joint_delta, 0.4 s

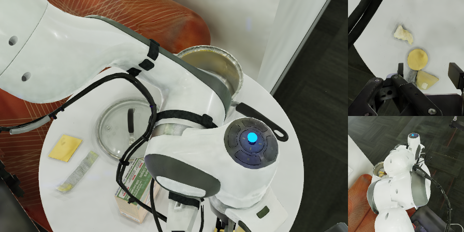R joints -35 50 -16 -85 17 133 -10, 485 -522 74, 0 2 -100, 74 67 2, 66. Camera 253 -644 875, 34 39 -86, 75 -66 0

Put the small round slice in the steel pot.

R498539496536502506519501
